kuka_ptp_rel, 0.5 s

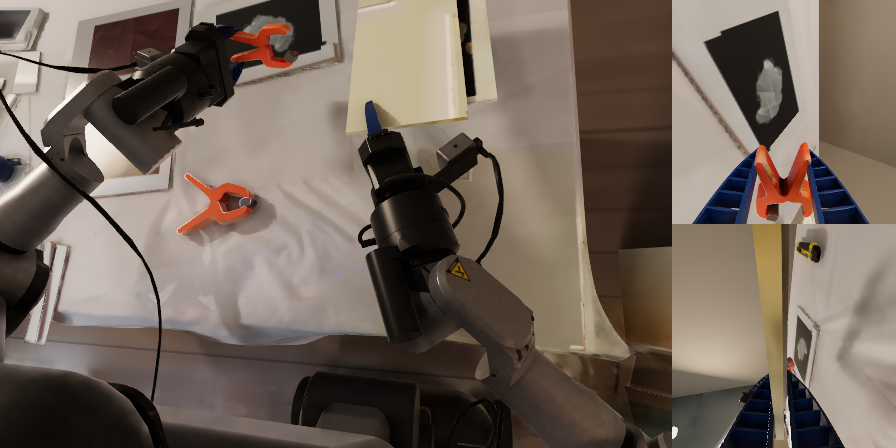R joints -8 -35 35 -130 24 40 50, 456 -77 148, 93 31 -20, -19 -7 -98, 10. L joints -55 51 -48 -92 30 51 -48, 614 162 116, 79 -14 -59, 58 -11 81, 43. Camera 158 -199 699, 24 27 -93, 6 -96 -26

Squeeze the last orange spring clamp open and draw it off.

R: PTP_REL {A1 5.56, A2 -5.42, A3 -2.57, A4 -0.90, A5 -0.15, A6 -7.72, A7 2.43}
R: GRIP(0.0)
L: PTP_REL {A1 -1.10, A2 3.41, A3 0.16, A4 -0.57, A5 10.87, A6 3.97, A7 3.37}
L: GRIP(0.0)
